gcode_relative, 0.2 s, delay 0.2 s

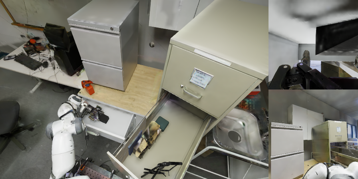R 557 191 -85, -2 -92 -40, 100 -2 -1, 77. Camera 96 -345 1110, 58 25 -77, 40 -92 0

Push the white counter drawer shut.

G91 G1 X-2.2 Y12.5 Z35.4 A0.0 B0.0 C0.0 S76.3
